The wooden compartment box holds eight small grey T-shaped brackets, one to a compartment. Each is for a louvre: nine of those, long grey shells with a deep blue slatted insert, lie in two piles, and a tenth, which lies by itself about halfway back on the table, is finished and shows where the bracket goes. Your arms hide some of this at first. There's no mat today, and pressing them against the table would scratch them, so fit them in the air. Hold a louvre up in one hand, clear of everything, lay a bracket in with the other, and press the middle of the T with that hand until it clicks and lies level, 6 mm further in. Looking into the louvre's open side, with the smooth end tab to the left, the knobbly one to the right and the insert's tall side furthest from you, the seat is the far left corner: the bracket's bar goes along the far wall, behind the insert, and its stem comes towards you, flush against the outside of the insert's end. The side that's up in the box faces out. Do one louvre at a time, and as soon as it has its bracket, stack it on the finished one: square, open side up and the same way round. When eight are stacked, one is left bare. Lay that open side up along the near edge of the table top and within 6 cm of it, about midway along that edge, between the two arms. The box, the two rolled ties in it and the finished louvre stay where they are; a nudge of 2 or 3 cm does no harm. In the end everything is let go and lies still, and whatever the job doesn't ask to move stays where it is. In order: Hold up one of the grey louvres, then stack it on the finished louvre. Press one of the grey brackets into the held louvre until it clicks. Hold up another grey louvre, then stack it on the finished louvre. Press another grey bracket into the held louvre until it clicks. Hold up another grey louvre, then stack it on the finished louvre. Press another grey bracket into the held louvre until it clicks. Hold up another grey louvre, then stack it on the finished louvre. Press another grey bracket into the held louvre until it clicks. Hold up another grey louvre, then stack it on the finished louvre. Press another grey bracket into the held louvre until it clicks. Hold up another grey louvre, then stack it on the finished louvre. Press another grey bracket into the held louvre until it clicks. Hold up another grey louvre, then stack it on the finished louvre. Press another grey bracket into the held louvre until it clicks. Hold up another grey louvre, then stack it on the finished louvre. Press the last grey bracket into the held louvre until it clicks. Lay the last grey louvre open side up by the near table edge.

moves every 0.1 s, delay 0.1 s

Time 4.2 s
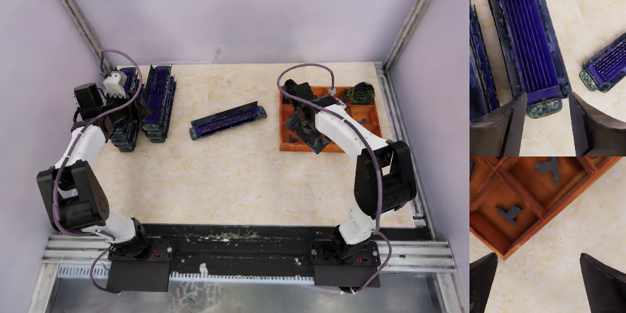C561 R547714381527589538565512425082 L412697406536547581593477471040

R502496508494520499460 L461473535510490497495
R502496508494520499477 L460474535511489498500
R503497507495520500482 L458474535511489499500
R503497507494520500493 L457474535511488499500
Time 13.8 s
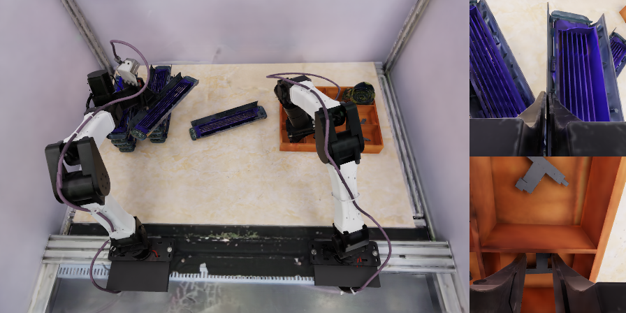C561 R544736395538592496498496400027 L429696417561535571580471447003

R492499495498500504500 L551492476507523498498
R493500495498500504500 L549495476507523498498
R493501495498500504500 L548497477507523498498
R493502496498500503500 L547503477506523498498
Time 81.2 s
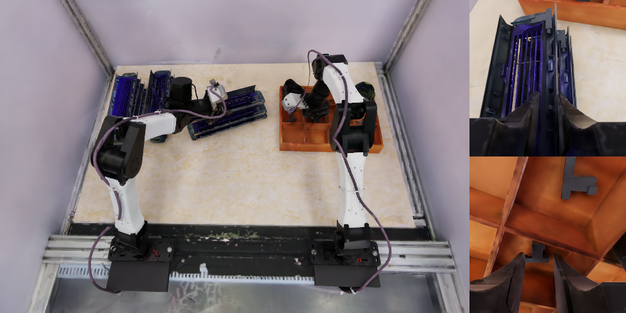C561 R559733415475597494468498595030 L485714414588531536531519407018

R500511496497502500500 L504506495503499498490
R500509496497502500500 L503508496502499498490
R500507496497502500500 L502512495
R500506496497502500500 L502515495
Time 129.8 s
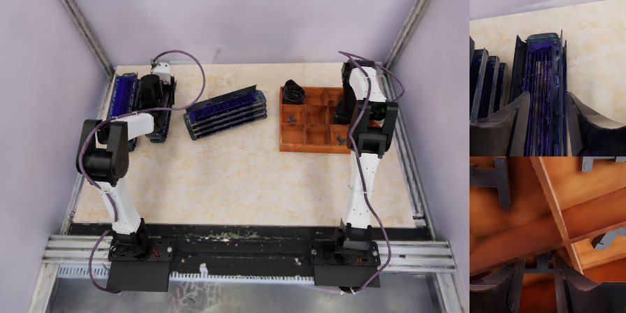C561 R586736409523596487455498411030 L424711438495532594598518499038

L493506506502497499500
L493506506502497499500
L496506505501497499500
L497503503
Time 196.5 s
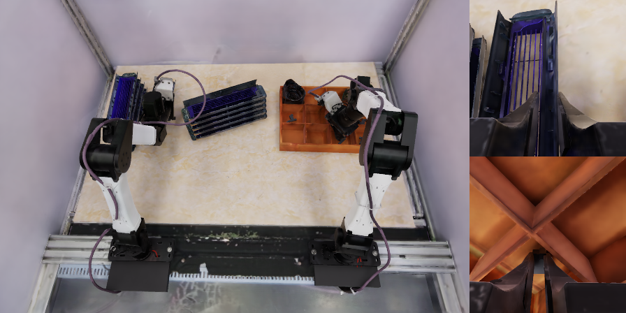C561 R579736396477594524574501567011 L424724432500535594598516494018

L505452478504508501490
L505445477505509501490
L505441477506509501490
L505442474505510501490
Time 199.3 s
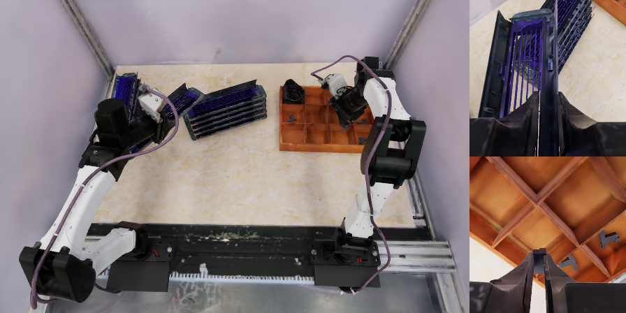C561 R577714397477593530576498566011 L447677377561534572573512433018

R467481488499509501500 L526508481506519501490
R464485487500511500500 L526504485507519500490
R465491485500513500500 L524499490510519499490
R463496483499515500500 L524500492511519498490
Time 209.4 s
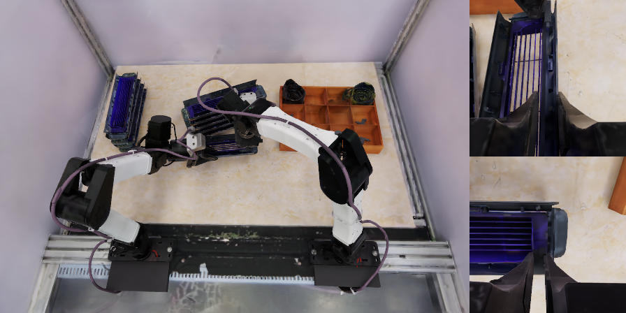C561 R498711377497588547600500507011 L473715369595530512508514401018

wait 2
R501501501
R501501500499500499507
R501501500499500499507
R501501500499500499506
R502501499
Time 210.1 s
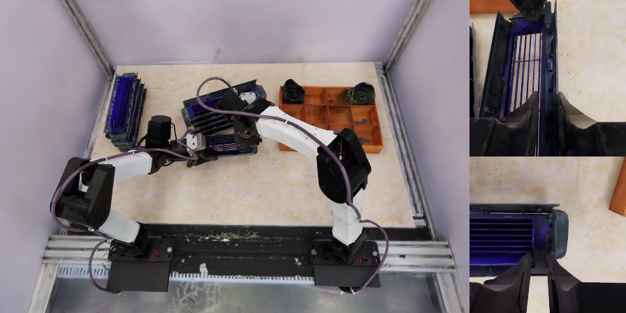C561 R498711377497588547600499507017 L473715369595530512508514401018

R502499499
R502499499
R501496499501500501500
R501493499
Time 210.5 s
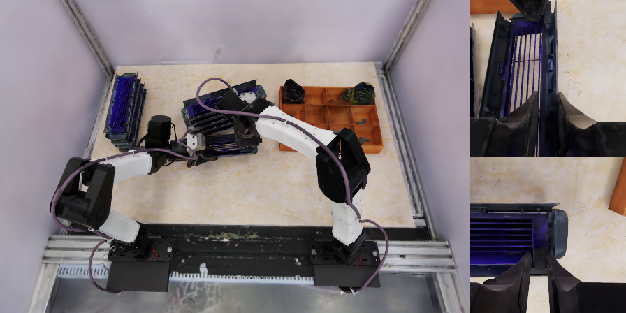C561 R498711377498589546600499507017 L473715369595530512508515401018

R501485499503500503500
R502478499504500505500
R502476499503500506500
R502475498501500506500
R502480496495500507500
R501485493489499507500
R501493493486499507500
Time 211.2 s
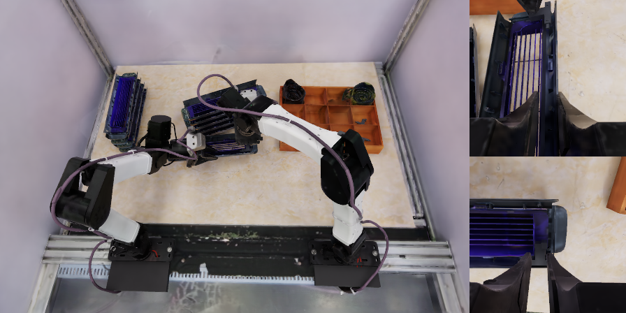C561 R498707377495589546600502507017 L474715370595530512508515401018

R502502492486499505500
R501510490487499502500
R500514490489498501483
R499512493492498501483
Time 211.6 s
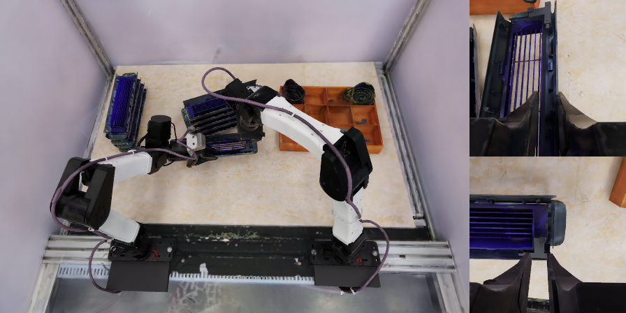C561 R499706376493592538600505506013 L474715370595530512508515401018

R498507496495499502491
R499505497496499502500
R499503498497499502500
R499503498497499502500
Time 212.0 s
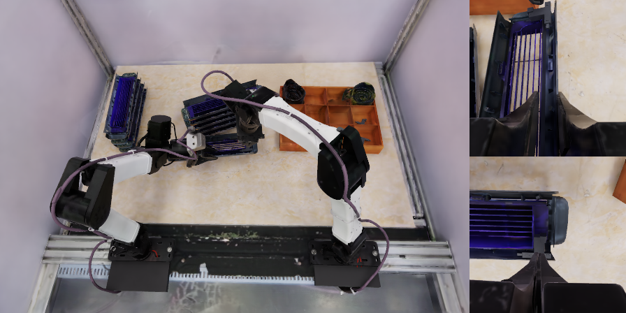C561 R499708375493593535600505507000 L474715370595530512508515401018

R499503498497499502500
R499502498497499502500
R500502498497499501500
R500502499
hold
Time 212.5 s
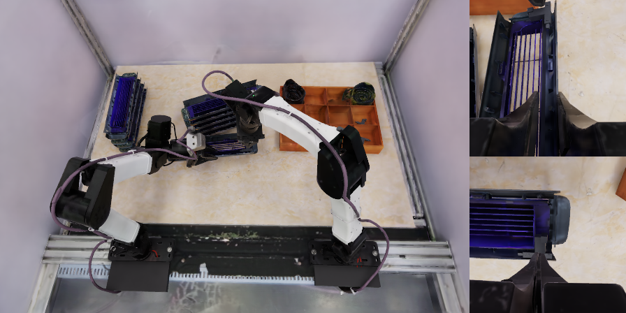C561 R499708375492594533600506507000 L474715370595530512508515401018

hold
R500498501
R500498501
hold
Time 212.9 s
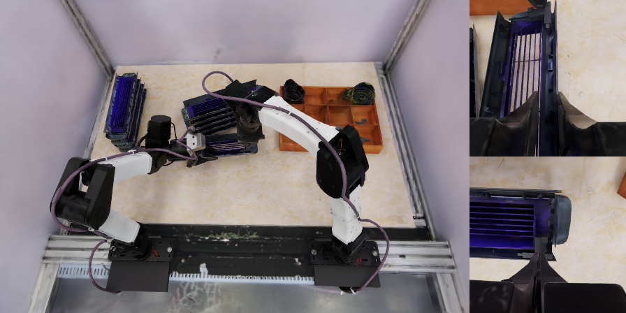C561 R499709375491594532600506507000 L474715370595530512508515401018

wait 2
R501502500
R502505501500501499500
R501510500499501498500
R501514500498501497500
R501515500498501497500
R501515500497501497500
R501513499498501497500
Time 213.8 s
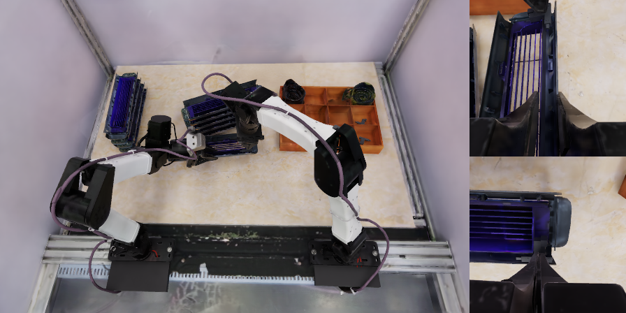C561 R499711375493595530600505507000 L474715369595530512508515401018

R501515499497500497500
R501515499497500497500
R500516498497500497500
R500517498497500497500
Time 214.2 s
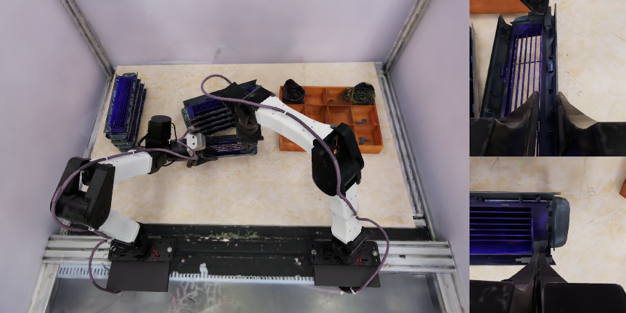C561 R499712375494596529600504507000 L473715369595530512508514401018

R500514498497500498500
R501513498497500498500 L501498500
R501512498498500498500 L501498500
R501512497 L501497500
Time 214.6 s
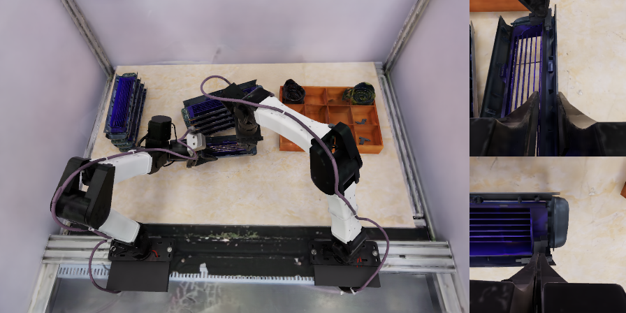C561 R498713375494596528600504507000 L473715369594531512508514401018

R501512497 L501497501
R501512497 L501497501
R501511497 L501497501
R501511497 L501497501
R502509497 L501497500
R502507496 L501497500
R502506496 L501496500
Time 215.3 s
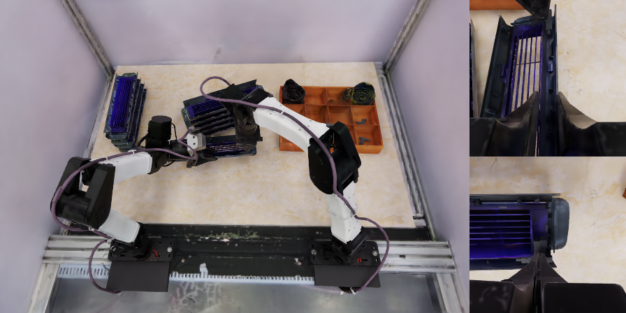C561 R498715375495596528600504507000 L473716370594531513509513401018

R503505496 L502496500
R504504497 L502495500502502498490
R504504497 L502495500502502498490
R503503496 L502495500502502498490
R503503496 L502495500502502498490
R503503496 L502495500502502498490
R504503497 L502495500502502498490
R504503497 L502495499502502498490
R504503497 L502495499502502498490
R503503496 L502495499
R503501496 L502495500
R503498497499501499500 L502496499
R504493497500501500500 L502496500
R504487498501501500500 L502496499
R504479498503501501500 L502496499
R504472498504501502500 L502496500
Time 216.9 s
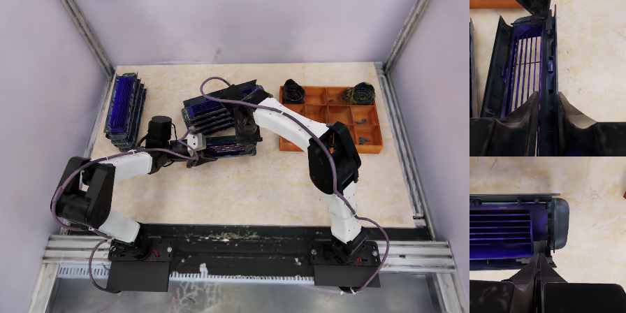C561 R498715375494596528600504507000 L473716369594531513509513401018

R504466499504501502500 L501497500
R503462501504501502500
R504461504505501502500 L499502501
R506462506505502503500 L497506501497497503490
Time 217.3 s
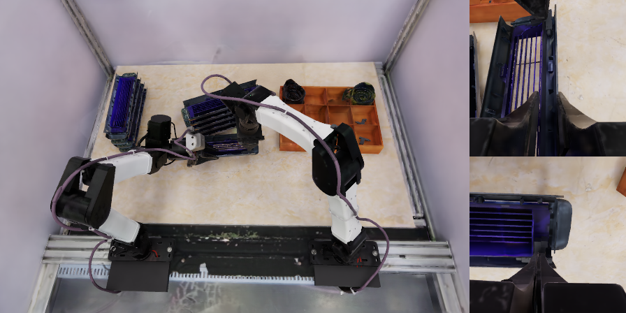C561 R500711374495596528600503507000 L475713369596526510505517402018

R512465509506503503500 L496510501496496505490
R519466513507504504500 L494511501495495505490
R530468517508506504526 L494512501495495506490
R539468519508506503526 L494512502494495506490
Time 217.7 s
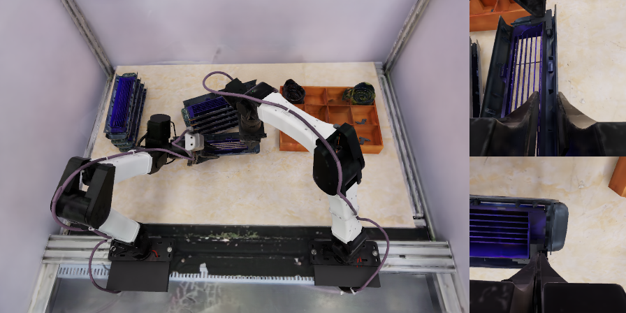C561 R502709375497596527600502505002 L475712369597524509504519402018

R544471518509506503522 L494511501494494506490
R543472520511505504500 L494512500493494506490
R532472518511504504500 L493513499493494506490
R530473521513503505500 L493508499493493505490
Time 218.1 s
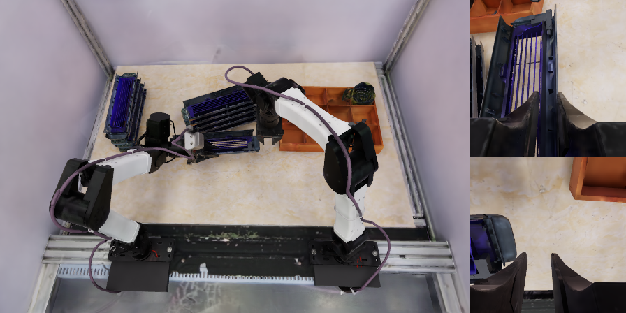C561 R517710378502597525600499497026 L475710370596525509504520402018

R529474524514503505500 L492504499493492505490
R527476521513503504500 L492503499493492505490
R531475524513504504500 L491498499493491505490
R531475526514504504500 L491495500491490505490
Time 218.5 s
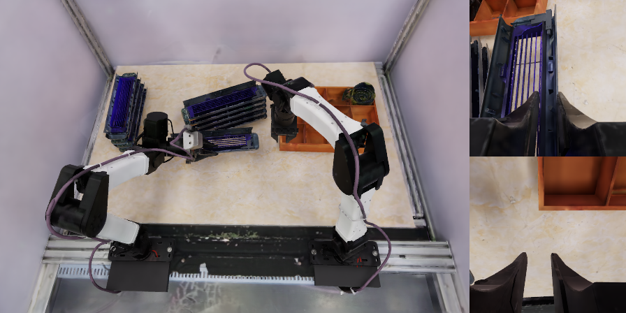C561 R528711381504596527600499491026 L474707369596524512506523403018

R527475523514503504500 L491496500491490504490
R530475524514503504500 L490490502491488504490
R531474525515503504500 L489487502491487504490
R527474524514502504500 L490490503490487505490
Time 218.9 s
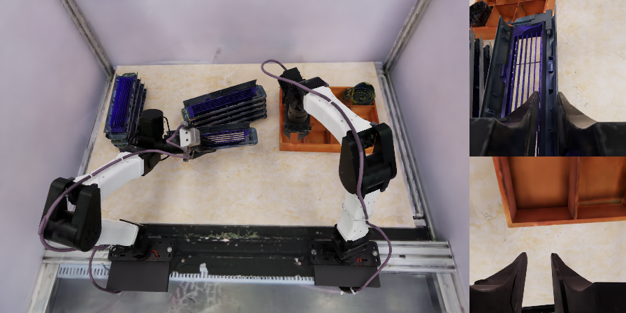C561 R540714385506596528599498485026 L473698369596524517511524403018

R530475525514503503500 L490488506490487504490
R531475526514503503500 L490490508489487504490
R526475524514502503500 L490497507489488505490
R530476525514503502500 L491497509489488505490
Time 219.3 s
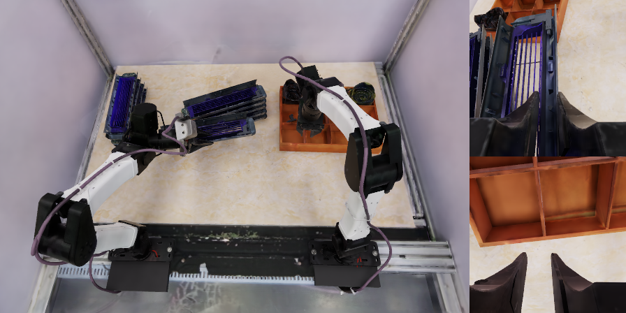C561 R550715388508595530598498480026 L472690370595523522516525404018

R532477526514503502500 L492496512490488504490
R527476525514502502500 L492500512490489504490
R531478526513503501500 L493500516491489504490
R533480527513503501500 L494501518491490504490
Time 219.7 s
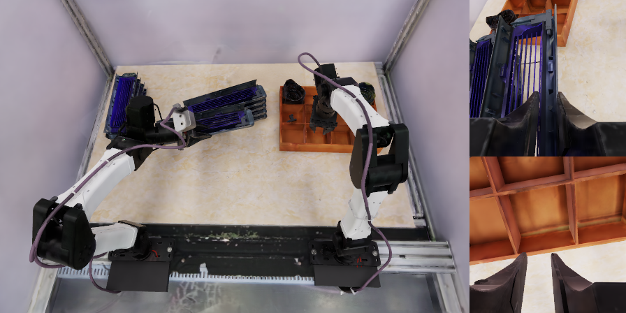C561 R560716391510594532597498474026 L472683372594523525520524405018

R528481525512502501500 L494504518491490504490
R532484527512503500500 L495507527491490504490
R534487528511503500500 L495512535490490504490
R528486527511502500500 L495515535489491504490
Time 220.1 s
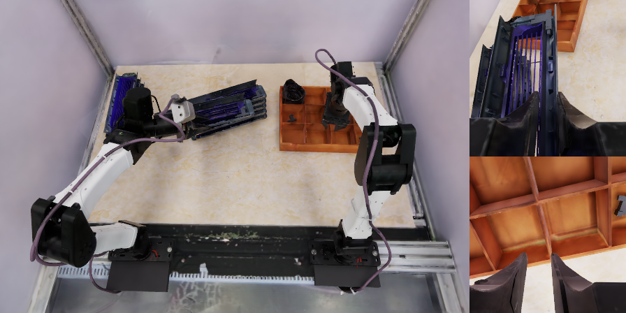C561 R571717394512593534595499469026 L472677376593522528522526406018

R531485528511502499500 L493515541490491504490
R532481530512502499500 L493515544491491504490
R531479532513502499500 L493515546492492504490
R533477534514503498500 L493518548492492503490
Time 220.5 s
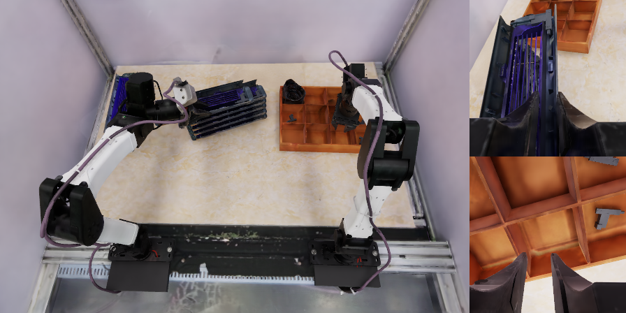C561 R580721396514594532594498465026 L472676387592523531525525406018

R533475535515503498500 L492520548492493503490
R533475536515502498500 L492521551492494503490
R526474534514501498500 L493520539493495503490
R526474533513501497500 L493521538493496503490
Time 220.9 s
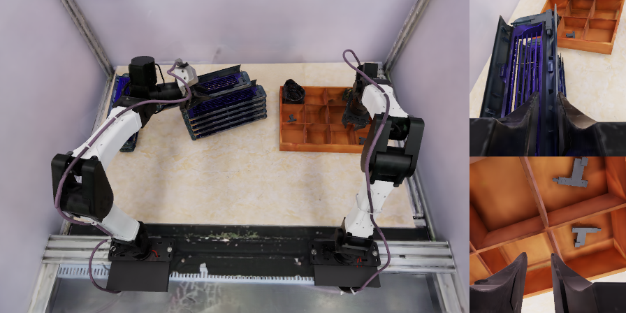C561 R590724399517593533592498460026 L471675402591524534529524407018

R526474532513501497500 L493522537493496503490
R528474533514502497500 L493522543493497502490
R531476532514503497500 L491526546493496502490
R530476531513502497500 L491528542492496502490
